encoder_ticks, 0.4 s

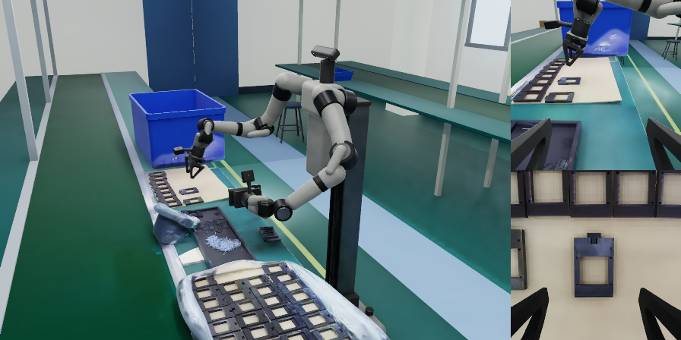R joints -13 26 0 -99 46 81 19, 509 -283 94, 36 0 -93, 3 -100 1, 74. L joints -15 53 -41 -82 53 -36 -75, 406 122 157, 3 -100 1, -100 -3 0, 79. Camera 920 1697 842, -32 -88 -34, -94 34 0
1905,2346,2045,917,2577,2972,2259,74,1872,2651,1587,1114,2645,1640,1198,79

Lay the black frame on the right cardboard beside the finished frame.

done
